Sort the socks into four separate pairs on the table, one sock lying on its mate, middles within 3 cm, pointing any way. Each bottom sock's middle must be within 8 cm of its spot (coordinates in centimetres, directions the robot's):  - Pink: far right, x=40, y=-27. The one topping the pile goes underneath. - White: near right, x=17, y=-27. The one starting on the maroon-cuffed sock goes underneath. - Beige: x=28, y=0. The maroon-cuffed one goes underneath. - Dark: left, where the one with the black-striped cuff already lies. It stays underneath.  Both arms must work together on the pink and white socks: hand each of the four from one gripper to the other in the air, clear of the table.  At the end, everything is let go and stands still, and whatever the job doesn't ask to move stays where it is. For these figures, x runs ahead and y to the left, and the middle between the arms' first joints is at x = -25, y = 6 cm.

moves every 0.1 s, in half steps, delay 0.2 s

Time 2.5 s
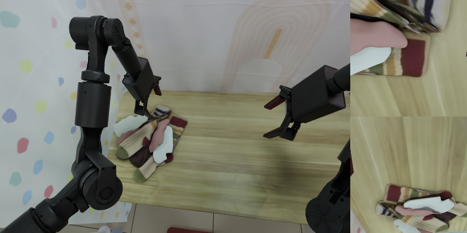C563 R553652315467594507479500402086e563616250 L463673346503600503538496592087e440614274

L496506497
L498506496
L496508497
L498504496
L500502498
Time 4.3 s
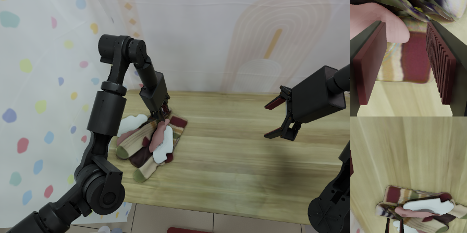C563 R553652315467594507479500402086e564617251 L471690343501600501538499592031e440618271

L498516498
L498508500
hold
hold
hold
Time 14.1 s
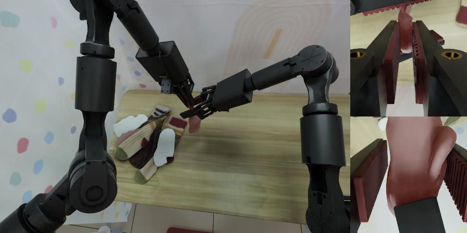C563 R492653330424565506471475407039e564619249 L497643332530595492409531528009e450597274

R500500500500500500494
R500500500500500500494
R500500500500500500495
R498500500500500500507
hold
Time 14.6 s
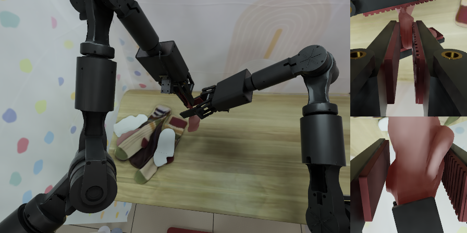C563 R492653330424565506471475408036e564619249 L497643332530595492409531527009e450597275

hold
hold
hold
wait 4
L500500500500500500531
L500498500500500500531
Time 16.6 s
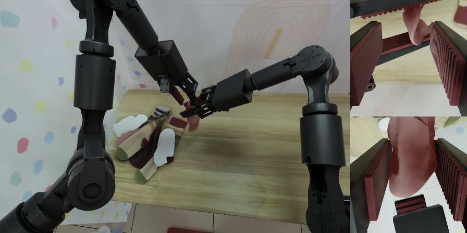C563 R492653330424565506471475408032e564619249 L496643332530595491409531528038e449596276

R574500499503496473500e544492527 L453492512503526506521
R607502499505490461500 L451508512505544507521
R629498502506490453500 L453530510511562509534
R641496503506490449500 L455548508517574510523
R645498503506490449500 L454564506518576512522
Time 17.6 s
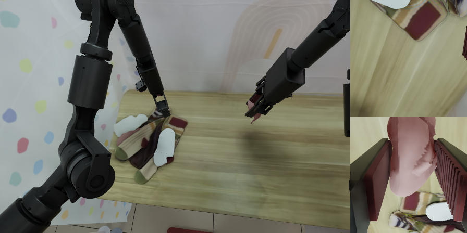C563 R551655329484599504478501402032e585610262 L473661337503600493489507599082e440604279

R645524513503496473500 L476560501508544503500
R645526513503496473500 L482540500506524501500
R645526513503496473500 L492518501504512500500
R643526513503498473500e550520494 L500504500
R636530510501498478500e545524489 L500500498e513498494
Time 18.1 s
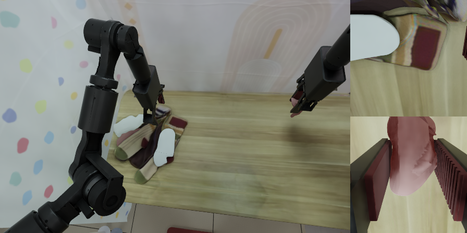C563 R588661333508599507484508402032e599613262 L467674338500600501524500597082e439617273

R626536507502498480500 Le513498494
R595548505502500486500
R564556500501500492500
R514558500
R476558503
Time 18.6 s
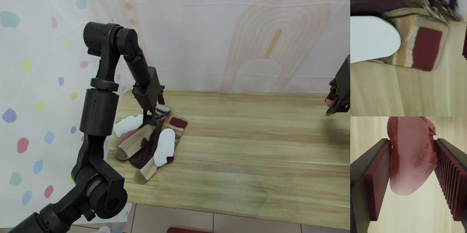C563 R616672335524597509488512401032e608620259 L467674338500600501525499597082e439618272

R444556505
R424552507
R416548508
R416548508
R420548508e435496498
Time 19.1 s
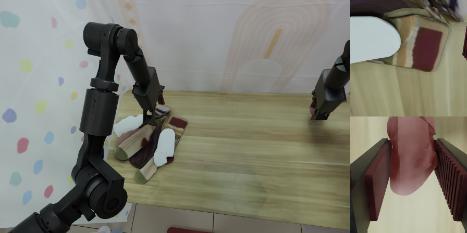C563 R603686336525597508487512402032e602624256 L467675338500600501525499597082e439618272

R424548507e437494498
R438544503
R452540504
R472528503
R486516500
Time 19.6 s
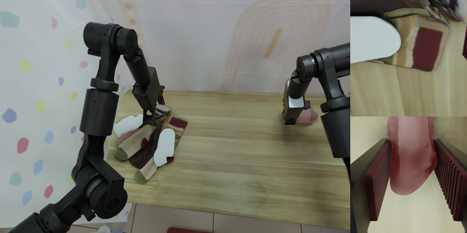C563 R587698338525597508487512401032e590623255 L467675338500600501525499597082e439618272

R494508501
hold
hold
hold
R500500500500500500529 L506512497500500500460
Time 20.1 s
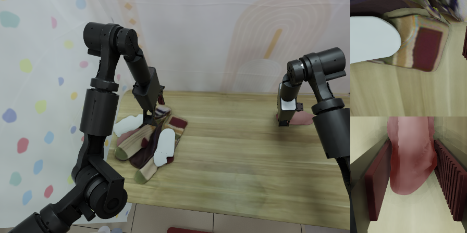C563 R585700338525597508488512401032e588622256 L467675338500600501525499597082e440618271

R500500500500500500529 L511524495500500500460
R500500500500500500520 L522548485500500500460
R500498500500500500505 L530568478498500500477
R498492500 L529578476
R496486500 L528580479
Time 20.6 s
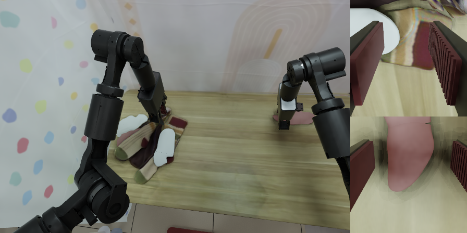C563 R585700338525597508488512401059e588622256 L471683336500600501525499597029e440621269

R494464499 L516564486
R494446497 L507548491
R495420495500500504517 L502530496
R499402490501500506517 L500518498
R503400490503500506522 L499508492500500500470
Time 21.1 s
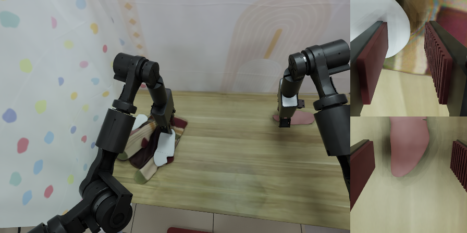C563 R582690337524597508488511401063e588620257 L475697333500600500525500597029e441627264

R505404489503500506514 L496502486500500500470
R505432493500500504509 L496502486500500500481
R503456496e493486507 L499502490500500500486
R502478498e492496501 L499502494500500500486
R502494500 L500502498500500500486
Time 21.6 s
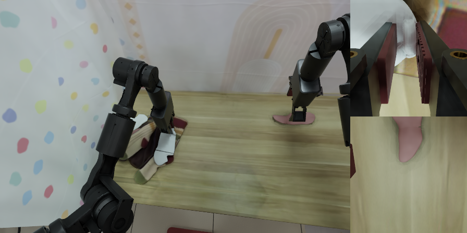C563 R584668335520598509488512401084e589616260 L475698331501600501525499597014e441629262

hold
hold
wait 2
L500494496
L497488494
R486494500499504506500 L497476492
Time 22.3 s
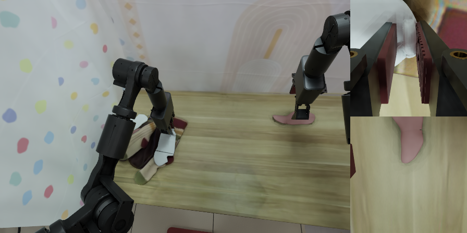C563 R584667335520598509487512402084e588615260 L475698331501600501525499597014e441629262

R472488499499508510500 L497466490
R444476501498516518500 L498448482
R417466500497522529500 L497434476
R395456501496528535500 L502418484506506497490
R385450500495532539500 L507408491511512493490
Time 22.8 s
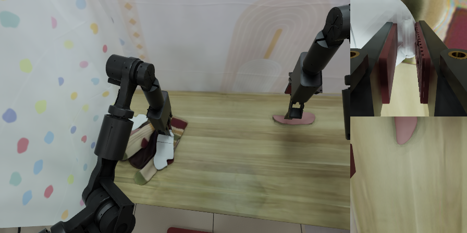C563 R573663335507600506475508404084e584611261 L473688326500600500525500597013e443628261

R381452500495532543500 L519404504517520488490
R383458500495534543500 L528402515520526483490
R383466500496538547500 L543410537527534477490
R383472498496540551500e444526471 L553418556531542470490
R385478498495542555500e438540457 L556434562528542468490
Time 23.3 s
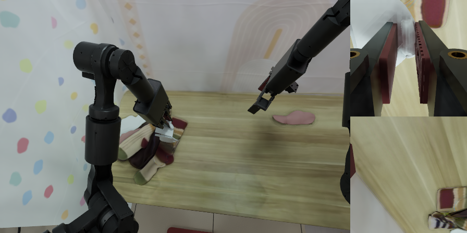C563 R542651335470595506444488418084e572606260 L480663328515598515546480587012e444627261

R387484498493544557500 L556446564527538471490
R401486498494540551500 L549464556521532473490e508494501
R409488497495536545500 L540476550517526478490e518490496
R435492498496526531500e472544451 L532486532510516483490
R459496497496516521500e494540468 L521490522505510489490
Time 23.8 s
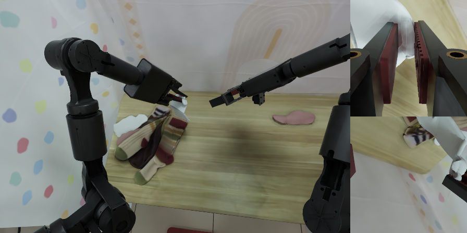C563 R515646336434573521431454445084e559615249 L493650344546585526563449559012e443626263

R484500500501506508500 L509496509502504496490
R496502498 Le515494494
Le515494492
hold
hold
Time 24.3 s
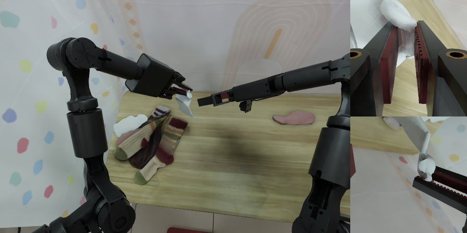C563 R510646335430567525431447450084e556620243 L496649346551582526563444555012e445625263

hold
hold
R491510505500500500490
R481518508500500500490
R463532513500498500492
R450546520e514512502
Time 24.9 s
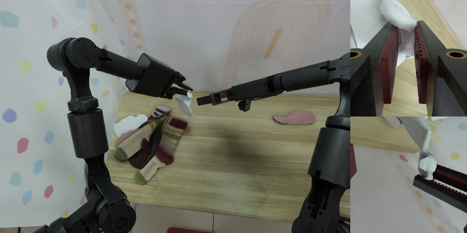C563 R508647336430567525431447450074e556621243 L496649346551582526563444555011e445624263

R446548519e519514504
R451548514
R469534510
R479522507
R490510503498498500460e513502506
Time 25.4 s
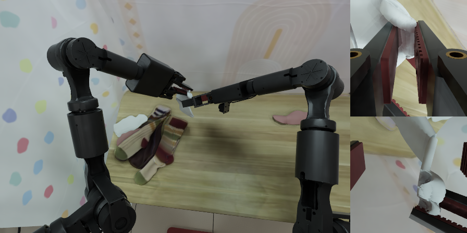C563 R496658341430567525432447450072e557622242 L496649346551582526563444555011e445624263

R496502500498498500460e513504506
R502500502500500500460
R502500500500500500460
R502502500500500500476
R502502502502498498487
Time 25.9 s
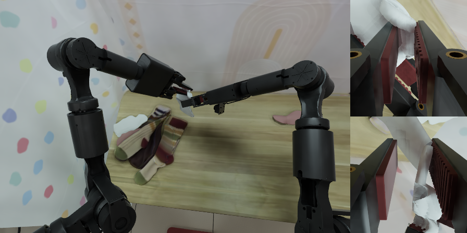C563 R493659340429567523433445451014e558622243 L496649347550582526562444555011e445624263

R500502502502500498487
R500500500502500500487
hold
hold
hold
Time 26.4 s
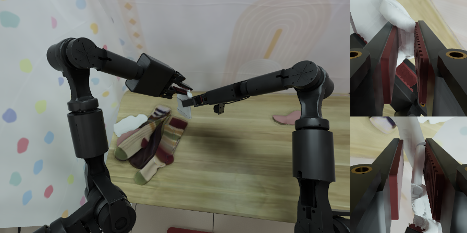C563 R493659341429567523433446450014e558623243 L496649347550582526562444555011e445624263

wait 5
L500502500500500500517
L500500500500500500517
L500500500500500500514
R498500498498502500490
R500500500498500500490
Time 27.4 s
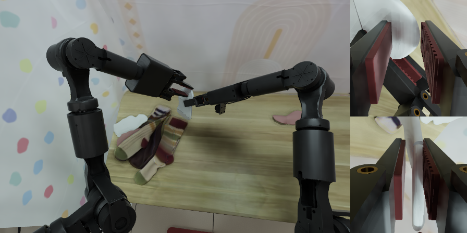C563 R494660341430567524432447449011e558623242 L496649346550582526563444555026e445624263

R500498500500500500490
hold
hold
hold
L496492498
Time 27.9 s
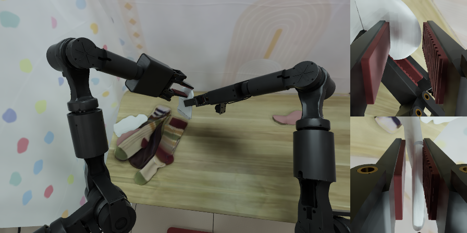C563 R495660341430567524432447450011e558623243 L496649346550582526563445555026e445624262

L489484495
R513498490496494500490 L476480489498488500509
R528496479492488501490e535498526 L466478484496476500509e520500481
R557490459484476500490e558486547 L456488473492458503517e497524478
R581488438480466498490 L450500466488440503513
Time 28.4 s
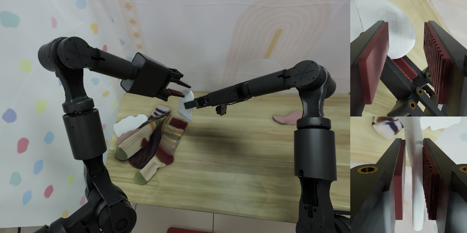C563 R497660338429567519434445448011e563621246 L491645344548583529558445561032e445625262

R600482427476460499490 L443514463487432508519
R611480420472456499490 L441522463487426508513
R613486418474458499490 L441522461487424510519
R613492418480458498490 L439522461485424510514
R610508414488460497490 L441518463485426508520
